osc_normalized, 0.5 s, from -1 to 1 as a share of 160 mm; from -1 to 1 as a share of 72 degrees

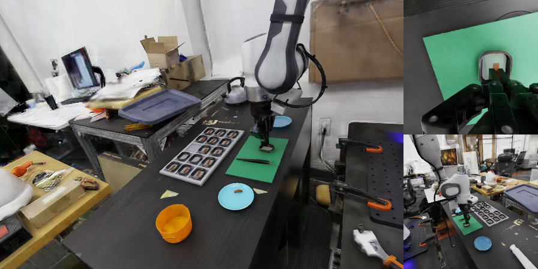R 431 -84 33, -1 0 -100, 21 98 0, 5. Camera 225 530 450, 54 -70 -47, -84 -50 -22

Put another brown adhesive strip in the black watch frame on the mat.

[-0.004, -0.001, -0.001, 0.000, 0.000, 0.000, 1.00]
